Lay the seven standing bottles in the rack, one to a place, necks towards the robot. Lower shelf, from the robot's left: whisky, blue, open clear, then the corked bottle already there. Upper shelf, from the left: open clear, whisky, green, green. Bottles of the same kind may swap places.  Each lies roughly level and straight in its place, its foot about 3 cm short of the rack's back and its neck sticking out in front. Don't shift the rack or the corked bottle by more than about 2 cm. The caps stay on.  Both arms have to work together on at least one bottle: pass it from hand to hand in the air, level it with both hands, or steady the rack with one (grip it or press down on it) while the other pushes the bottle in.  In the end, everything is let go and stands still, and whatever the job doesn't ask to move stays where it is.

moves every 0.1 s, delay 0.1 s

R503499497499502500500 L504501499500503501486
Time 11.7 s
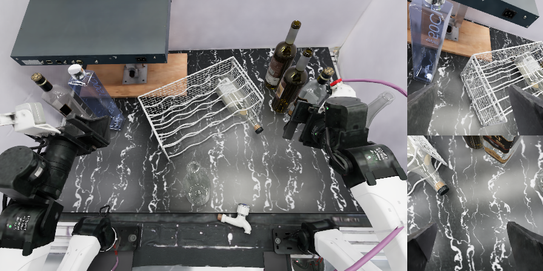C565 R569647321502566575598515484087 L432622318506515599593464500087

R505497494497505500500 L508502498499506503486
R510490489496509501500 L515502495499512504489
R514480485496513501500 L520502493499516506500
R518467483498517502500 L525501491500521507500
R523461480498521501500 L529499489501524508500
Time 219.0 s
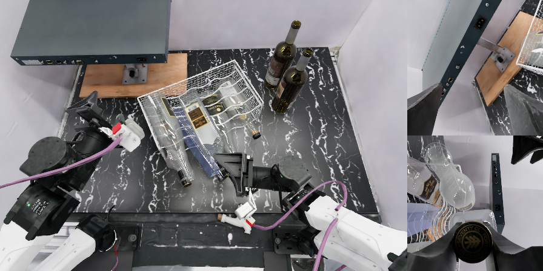C565 R507650299401510510489401496026 L447618322531510595548584476077

R500496501
R500495501
R500494501
R500494500
R500495500
R498494500502498501490
R497493501503497502490
R495493503503496502490
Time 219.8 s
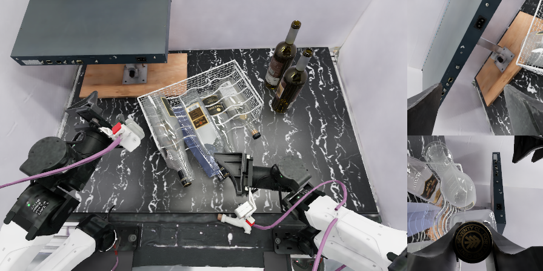C565 R507649299401510511490401496026 L447618322531510595548584476077

R495496505503495502490
R494498507503495501490
R494498509503496502490
R493500514504497502490
R492503518505498503490
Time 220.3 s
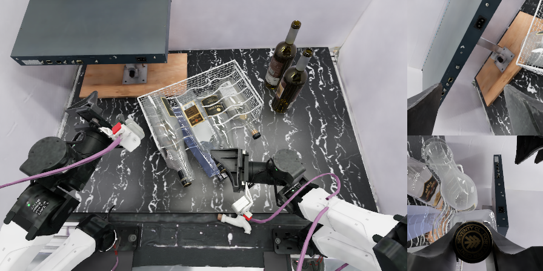C565 R504651302401511508489401497026 L447618322531510595548584476077

R491505520504498502490
R491506521504498502490
R494504515505499502490
R497503510505498503490
R499504505505498503490
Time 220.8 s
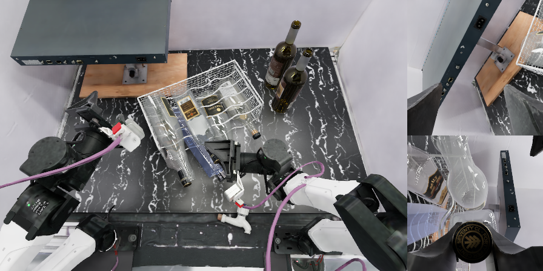C565 R501656310401511508489401499026 L447618322531510595548584476077

R501506503504498502490
R501507502504499502490
R501507501503499501490
R502508501
R502509500501499500490
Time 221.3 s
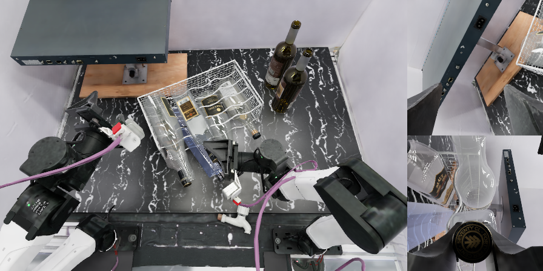C565 R500661312401511508489401498026 L447618322531510595548584476077

R503512499498499499490
R504516497494499497490
R504516496493499496490
R505517496493499496490
R505519495493499496490
